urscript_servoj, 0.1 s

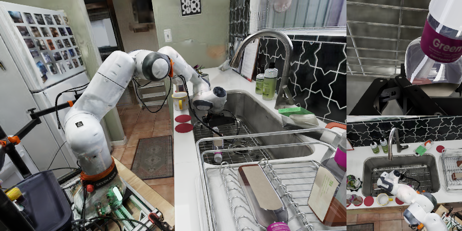R joints -12 46 6 -95 54 150 -105, 733 -34 86, 36 41 -84, -76 65 -1, 60. Camera -119 -617 675, 60 67 -44, 70 -71 -13
servoj([-0.2086, 0.8079, 0.1013, -1.6620, 0.9340, 2.6184, -1.8283])
rq_move(82)

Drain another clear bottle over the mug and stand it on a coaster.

servoj([-0.1894, 0.5573, 0.0699, -1.8017, 0.8650, 2.5245, -1.7229])
rq_move(197)
